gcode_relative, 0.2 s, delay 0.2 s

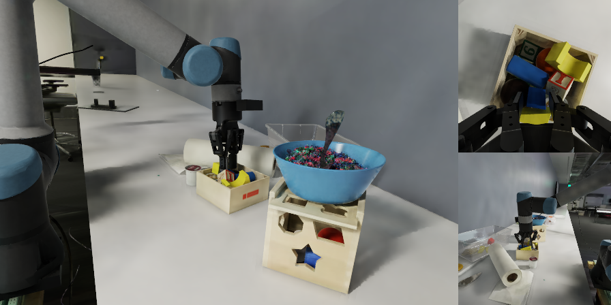R 462 29 83, -2 -20 -98, -84 -53 12, 36. Camera 126 -626 350, 43 85 -31, 90 -44 5

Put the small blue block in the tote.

G91 G1 X0.0 Y0.5 Z-0.6 A-0.2 B-0.2 C0.0 S35.3
